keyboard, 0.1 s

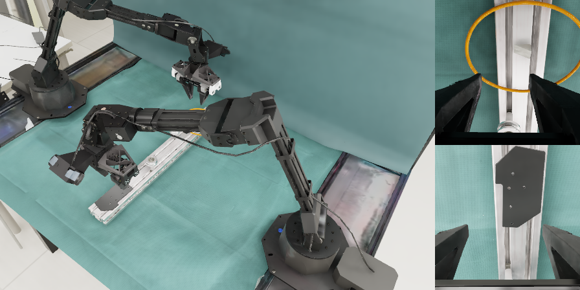R -245 703 547, -1 100 1, -80 -2 60, 63. L -57 703 864, -1 100 -1, 81 1 -59, 39. Camera 815, 1 73 69, 100 -1 0

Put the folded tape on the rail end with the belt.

R> r2 s1 L> r2 w1
